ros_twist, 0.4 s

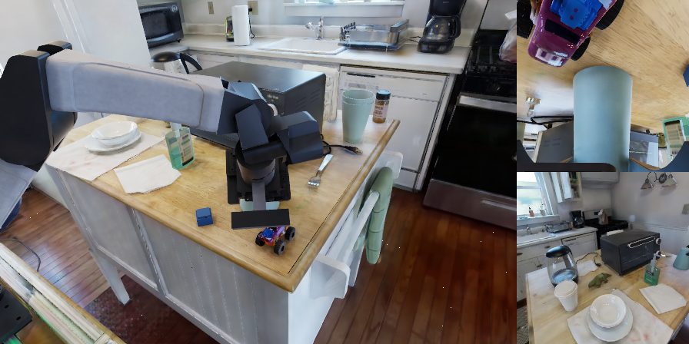R 437 -275 112, 56 35 -76, -54 84 -1, 59. Camera 7 -555 423, 70 46 -54, 52 -85 -5

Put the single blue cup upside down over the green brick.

twist: {linear: {x: -0.003, y: 0.000, z: -0.003}, angular: {x: 0.00, y: -0.01, z: -0.01}}
gripper: {position: 0.074}
